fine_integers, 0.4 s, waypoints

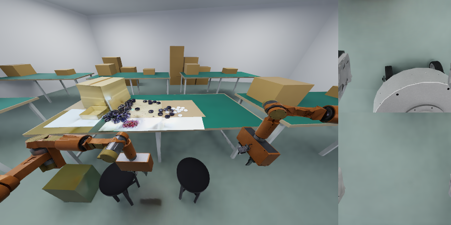R 653 -400 163, 0 0 -100, 100 -1 0, 52. L 622 148 79, 0 -10 -99, -9 -99 10, 45. Base. Camera 366 1 635, 84 -1 -54, -1 -100 0
65276,-40043,16252,22263,22141,14,5209,62182,14830,7923,30355,-1397,99,4456,0,0,0

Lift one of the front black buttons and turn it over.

65284,-40032,16252,22260,22127,43,5212,62002,17793,8665,31412,-102,-64,4404,-1,0,6
